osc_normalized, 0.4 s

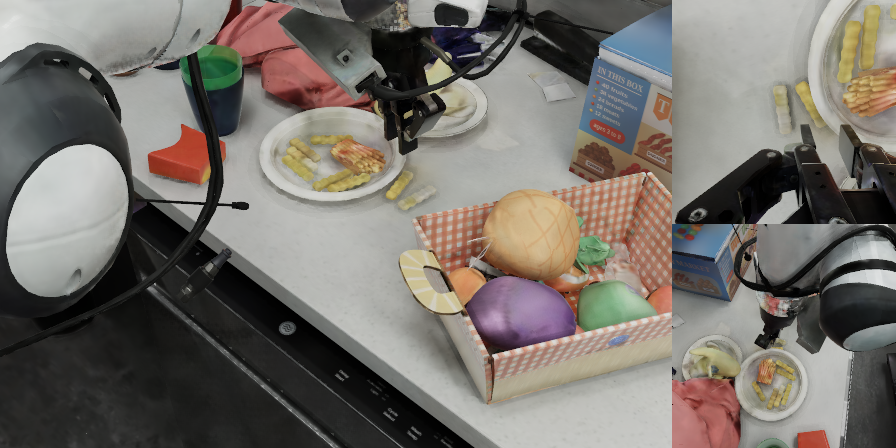R 816 49 80, 14 -2 -99, 41 91 4, 24. Camera 154 -315 632, 61 42 -67, 56 -83 0

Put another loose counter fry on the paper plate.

[-0.007, -0.073, 0.012, -0.016, 0.020, 0.062, 0.46]
